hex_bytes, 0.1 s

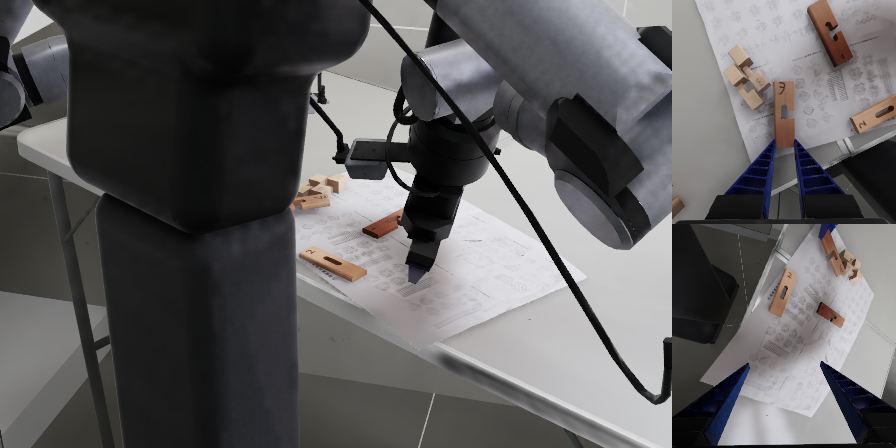R 103 570 1048, -17 88 45, 29 -39 88, 103. L -92 615 1239, 32 94 11, 34 0 -94, 28. Camera 643, 0 46 89, 100 0 0

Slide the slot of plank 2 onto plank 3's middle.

83180E81A8617F272900083A7C57AE7C881F886D5A
